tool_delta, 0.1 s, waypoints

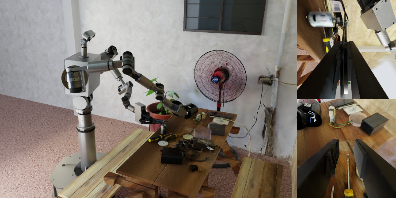R 245 739 1681, 60 64 47, 62 0 -79, 26. L 9 780 1730, 59 0 -81, 0 -100 0, 6. Camera 875, 0 34 94, 100 0 0

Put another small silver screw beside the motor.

R476505549500498499501 L501500500500499500494
